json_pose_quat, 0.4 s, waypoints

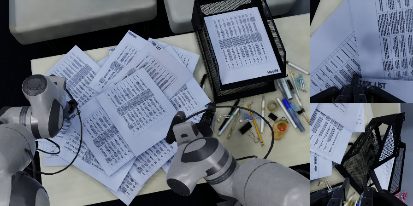R 382 -256 155, 65 -55 -53, 41 -34 85, 28. L 523 242 32, 0 -1 -100, 39 -92 0, 0. Camera 145 4 1261, 27 -7 -96, -27 -96 0
{"right": {"position": [0.382, -0.256, 0.155], "rotation": [0.439, 0.794, 0.368, 0.203], "gripper": 0.028}, "left": {"position": [0.523, 0.242, 0.032], "rotation": [0.003, 0.979, 0.201, -0.003], "gripper": 0.000}}

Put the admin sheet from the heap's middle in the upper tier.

{"right": {"position": [0.363, -0.203, 0.138], "rotation": [0.429, 0.776, 0.405, 0.223]}, "left": {"rotation": [0.003, 0.979, 0.202, -0.003]}}
